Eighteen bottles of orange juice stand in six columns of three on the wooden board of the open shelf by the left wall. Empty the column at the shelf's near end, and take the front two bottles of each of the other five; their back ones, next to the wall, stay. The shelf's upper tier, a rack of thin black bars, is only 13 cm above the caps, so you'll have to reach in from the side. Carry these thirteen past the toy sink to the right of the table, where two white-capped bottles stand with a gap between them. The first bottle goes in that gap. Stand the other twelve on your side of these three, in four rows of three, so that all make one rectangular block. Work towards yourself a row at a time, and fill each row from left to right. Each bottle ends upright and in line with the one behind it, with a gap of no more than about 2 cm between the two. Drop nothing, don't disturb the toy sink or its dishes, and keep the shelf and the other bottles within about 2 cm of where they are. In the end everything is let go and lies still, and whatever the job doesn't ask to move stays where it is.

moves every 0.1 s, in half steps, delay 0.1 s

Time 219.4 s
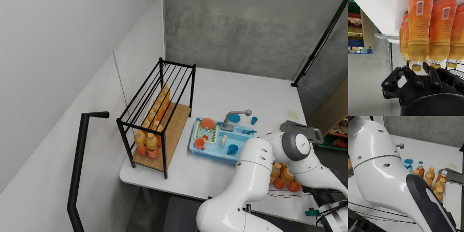C549 R672742360500517599400500500051e595660345

R485448429493486501500
R476440416492482499500
R460450424492480499500
R448464439492480499500
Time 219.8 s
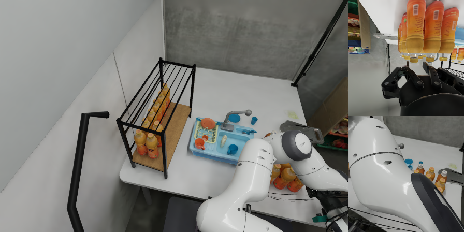C549 R670734348492522597400501491051e597660344

R449478462493484501500e497502503
R449488477493486501500e489500509
R451490489494488500500
R454488495494488500500
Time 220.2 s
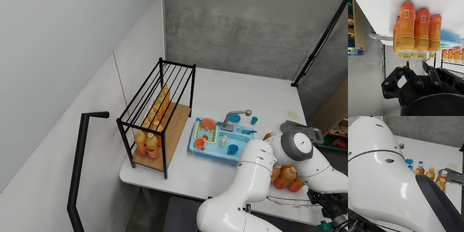C549 R664733344485525596401500485051e597660344

R458488496494490500500
R462490498494492500500
R466490497496492498500
R468490496497494500500
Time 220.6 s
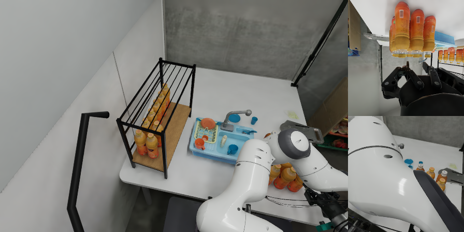C549 R660733344482527595402501481051e596660345

R466490494497494500500
R471490493497494500500
R476490497
R483490499
